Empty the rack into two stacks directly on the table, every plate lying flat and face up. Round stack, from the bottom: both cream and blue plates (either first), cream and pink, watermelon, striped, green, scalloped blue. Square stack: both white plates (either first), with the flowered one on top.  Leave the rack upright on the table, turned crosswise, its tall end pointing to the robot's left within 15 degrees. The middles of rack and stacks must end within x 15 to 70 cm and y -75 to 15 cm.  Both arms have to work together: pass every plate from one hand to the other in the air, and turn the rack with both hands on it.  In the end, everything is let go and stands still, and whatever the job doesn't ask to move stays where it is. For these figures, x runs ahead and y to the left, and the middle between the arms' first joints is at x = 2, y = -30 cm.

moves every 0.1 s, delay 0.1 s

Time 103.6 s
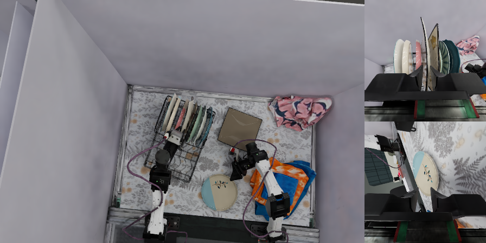C582 R566863225422553467538582543033 L497786284542521588591492458021

R524506505505494492500 L499507496497500500500
R519517502504493491500 L499507496497500500500
R517525500504494491500 L499507497496500500500
R516527502505494492500 L499507497496500500500
R516527505507494492500 L500507497497500500500
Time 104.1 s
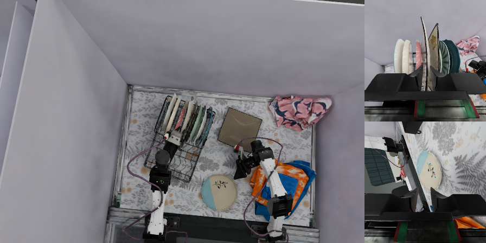C582 R568858225423553465538583541033 L496786284542521588591492459021

R516527505507494492500 L500506497497500500500
R515525505507495492500 L500507498497500500500
R512520505506496494500 L500506498497500500500
R509514504505497495500 L500506498497500500500
R506509501503498496500 L500506498497500500500
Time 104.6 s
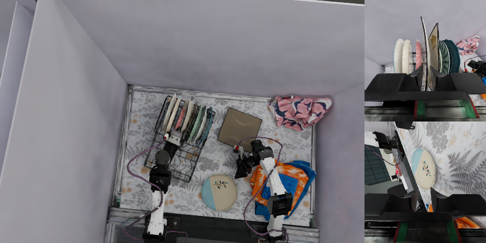C582 R571863227427558465540578548033 L496786284542521588591492459021

R503506499 L500505499
R501503498 L500505499
L500504499
R498498499 L500504499
R498497499 L500504499
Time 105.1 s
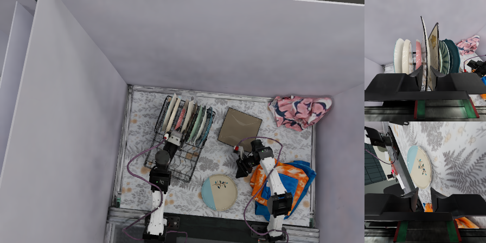C582 R572866227429561465541576550033 L496786283542522588591492459021

R498497499 L500504500
R498497499 L501503501
R498497499 L501502502
R498497499 L501502502
R498497499 L501502502
R498497499 L501502502
R499497499 L501502502
R499497499 L501502502
R499498499 L501502502
R499498499 L501502502
R499498500 L501502502
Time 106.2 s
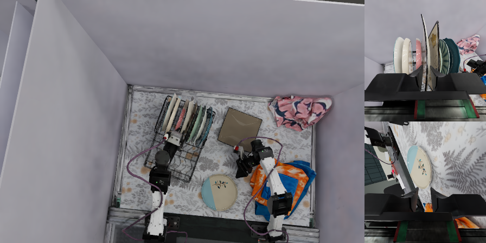C582 R572866227429561465542577549033 L496787283542523588591491459021

R499497500 L501502502
R499497500 L501502502
R499497500 L502502501500500500480
R499498500 L503501500500500500480
R499498500 L503501500500500501487
R500498500 L500501502501498502493
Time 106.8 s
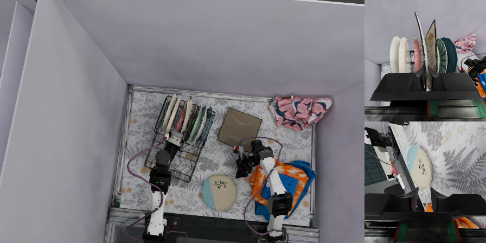C582 R572866227429561465542577549033 L498787282545523586589489457008

R500498500 L500500502501498502493
L499500502501498502493
L500496501
L500492501
L501481499
L502470497502498502493
L503457494503498501493
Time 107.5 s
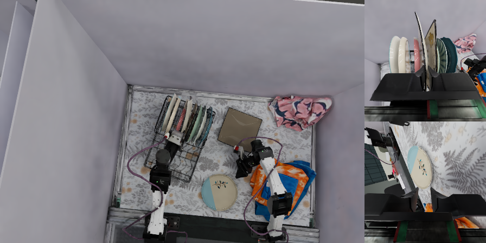C582 R572866227428561465541577549033 L498787282544527585590488457008

L504443492507498501493
L504426490514499499493
L505411487521500497493
L505405486526500495493
L504398485531501494493
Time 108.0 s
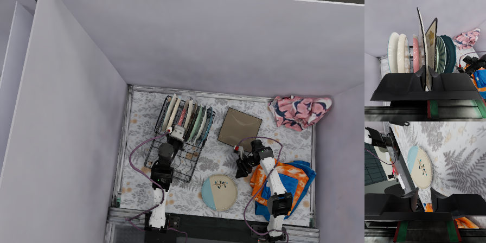C582 R572865227428561465541577549033 L499786282542539582591487460008

L503400485532501493493
L503401485532501493493
L503401485532500493493
L503402485533500492493
L502403486533500492493
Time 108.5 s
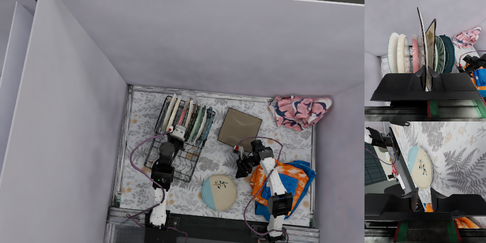C582 R572865227428561465541577549033 L499785282541540582591487460008

L502403486533501492493
L502404486533500492493
L502405486532501492493
L502410488531501493493
L502421493529502495493
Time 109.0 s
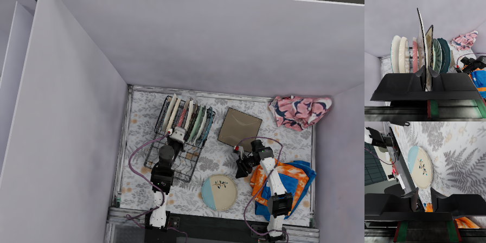C582 R572865227428561465541577549033 L500776279541533585591486461008

L501440501525502497493
L504457508520503498493
L505469514517503498493
L506478518514502499493
L505482519512502499493
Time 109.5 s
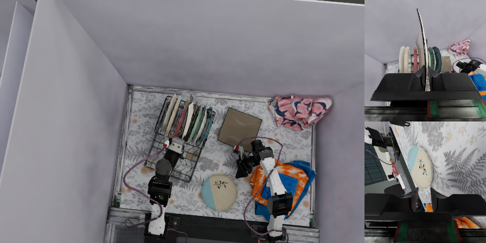C582 R572865227428561465541577549033 L499765274542522588591490459008

L504485518511501499493
L503488517509501499493
L502491516508500499493
L500493513506499499493
L499495511504499499493
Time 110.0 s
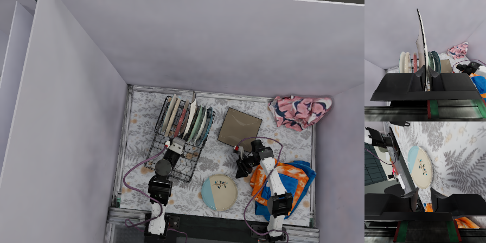C582 R572865227428561465541577549033 L501761277545515588589492456008

L498497508502498500493
L497498506
L496498504
L496494500502497500493
L495490497503497500493
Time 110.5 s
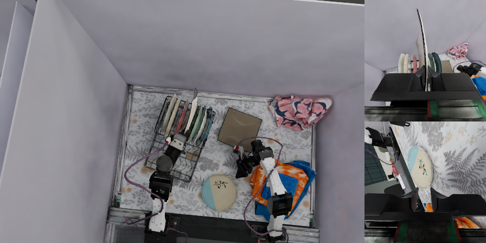C582 R572865227428561465541577549033 L501764280545516588589491455008

L495489496503498500493
L495489496504498500493
L495490496503498500493
L496495497
L496497497
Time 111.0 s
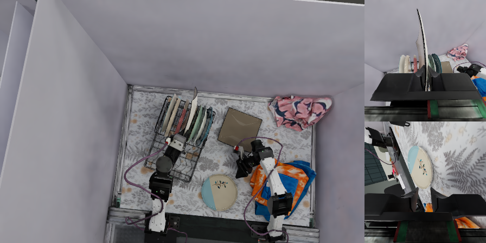C582 R572865227428561465541577549033 L501762280545513588589492456008

L497497496
L498497496
L498497496
L498497496
R502494500499503501522 L497492490502499501493
R503488500499505501522 L496487484503499501493
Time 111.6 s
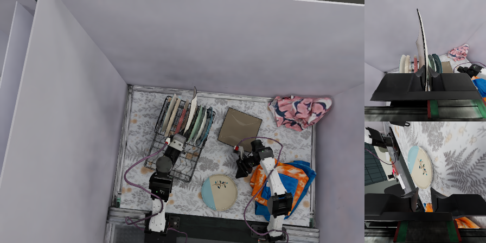C582 R572865226428561465541577549038 L501761280545513589590492456008

R507472500498512502517 L493475469506497502493
R511457501499518502500 L490467458508497504493
R515445502499524503500 L490464448508496506493
R515440505500527504500 L490465444508496508493
R514442505499528504500 L493473441507497510493
